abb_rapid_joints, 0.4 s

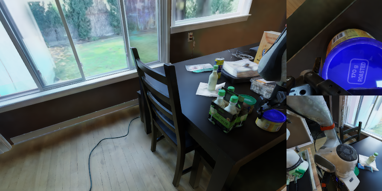R joints -21 11 -19 -157 15 167 -12, 278 -267 40, 0 0 -100, 68 73 -1, 88. Camera 105 394 494, 77 -33 -54, -44 -89 -8
MoveAbsJ [-21.0,10.8,-19.2,-157.4,14.6,167.4,-12.3], vmax, fine, tool0;
g_MoveTo 88.3;

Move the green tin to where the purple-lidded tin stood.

MoveAbsJ [-19.2,7.3,-22.0,-158.2,10.7,164.7,-9.3], vmax, fine, tool0;
g_MoveTo 88.4;
